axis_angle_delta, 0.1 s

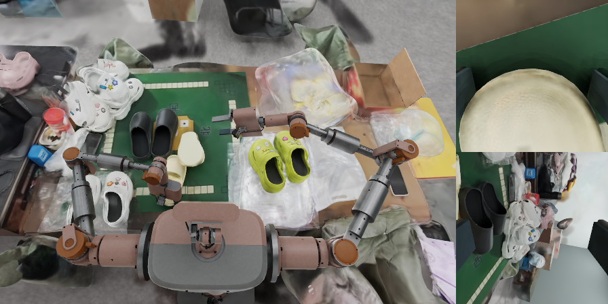R 448 -15 1062, 8 95 -31, 0 31 95, 78. L 262 218 716, -20 5 -98, 28 96 0, 78. Camera -141 -40 1900, 49 -1 -87, 1 -100 2

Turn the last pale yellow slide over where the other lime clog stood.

right gripper: 7.8
left position: 0.9 -0.2 0.0; rotation: 0.27 -0.96 -0.11 0.1; gripper: 7.8
